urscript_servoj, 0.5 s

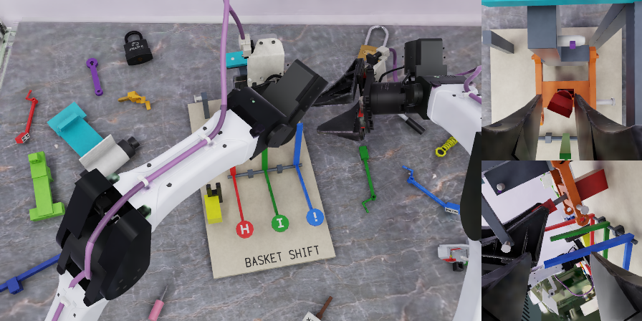R joints 1 128 91 -24 -65 46, 449 -131 121, 19 91 -36, -33 -29 -90, 60. L joints -45 131 116 -42 -39 -41, 451 -12 125, 74 15 -66, 17 -98 -4, 32. Camera 5 6 868, 42 1 -91, 0 -100 -1
servoj([0.0111, 2.2406, 1.5807, -0.4177, -1.1359, 0.8004]) # right
rq_move(81) # right
servoj([-0.7783, 2.2920, 2.0230, -0.7309, -0.6831, -0.7217]) # left
rq_move(163) # left

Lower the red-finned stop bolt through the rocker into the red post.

rq_move(80) # right
servoj([-0.7242, 2.1365, 1.7502, -0.3913, -0.4306, -0.3623]) # left
rq_move(166) # left
